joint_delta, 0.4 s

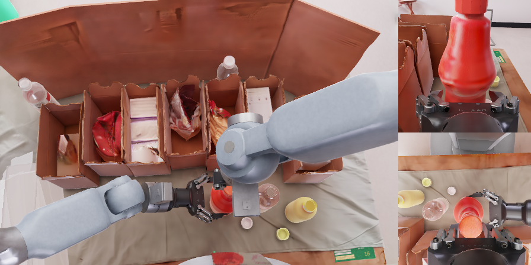R joints -124 -77 78 122 8 -4 -46, 267 -22 318, 0 0 -100, -5 100 0, 43. L joints 38 -42 47 -91 -24 -10 23, 268 -23 130, 9 -86 -50, -100 -10 -1, 86. Camera 119 50 1172, 31 1 -95, 2 -100 0

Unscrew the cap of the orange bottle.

R500500500500500500500457 L503500501501498502501517
